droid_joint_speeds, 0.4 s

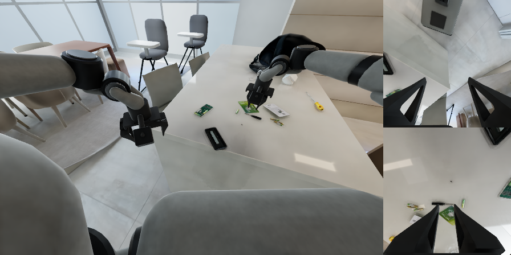R joints -68 46 -55 -73 -16 -43 -82, 549 -230 103, -1 1 -100, 53 84 1, 30. L joints -78 80 -74 -122 -16 -38 -71, 356 203 127, -1 -1 -100, -31 95 -1, 89. Torso joints 640. Base. Camera 63 61 459, 71 -1 -71, -2 -100 0

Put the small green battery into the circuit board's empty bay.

[0.00, 0.00, 0.00, 0.00, 0.00, 0.00, 0.00, 0.68, 0.00, 0.00, 0.00, 0.00, 0.00, 0.00, 0.00, 0.01, 0.000, 0.043, 0.025, 0.000]
